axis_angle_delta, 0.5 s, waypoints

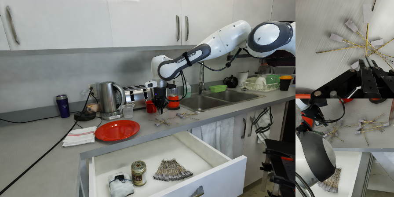R 748 -55 73, 2 -2 -100, -98 17 -2, 2. Camera 368 707 383, 51 -83 -24, -86 -51 -7

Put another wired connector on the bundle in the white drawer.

position: -0.2 0.4 0.4; rotation: 0.70 0.72 0.00 1.4; gripper: 0.0
